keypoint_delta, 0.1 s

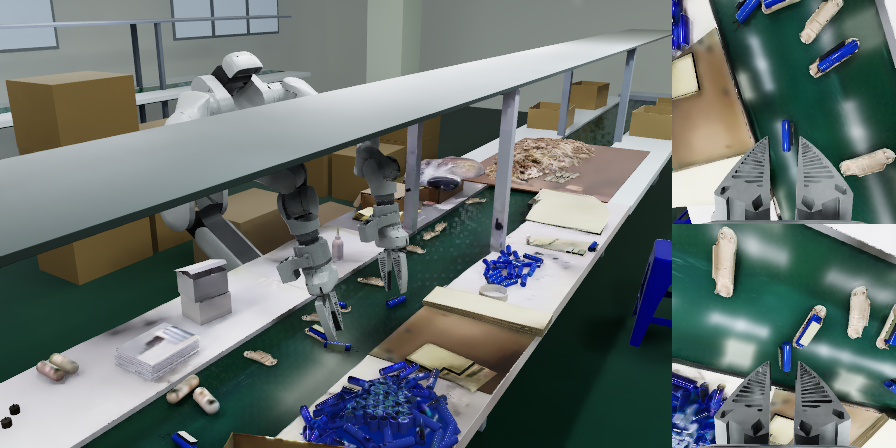R -3 772 1350, 26 96 -8, 28 0 96, 46. L 169 772 1598, 14 97 -21, -59 25 77, 50. Camera 828, 0 34 94, 100 0 0

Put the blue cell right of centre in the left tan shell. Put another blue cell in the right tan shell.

R501505498500501498501501507 L502503493498501510507502505
